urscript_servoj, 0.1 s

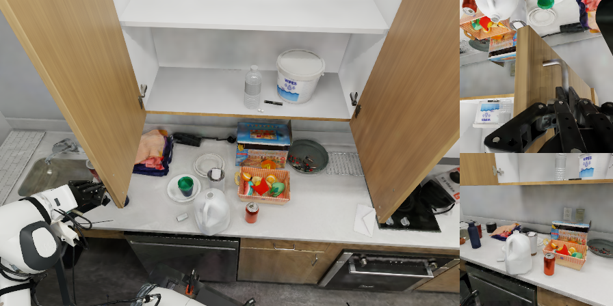R joints 2 -75 52 -132 14 115 47, 200 381 579, 82 -5 -57, 6 100 0, 9. Camera -104 -195 1374, 58 26 -77, 42 -91 0
servoj([0.0338, -1.3108, 0.9076, -2.3046, 0.2391, 2.0138, 0.8167])
rq_move(229)

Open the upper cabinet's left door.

servoj([0.0081, -1.3147, 0.9126, -2.2732, 0.2277, 1.9588, 0.8451])
rq_move(254)
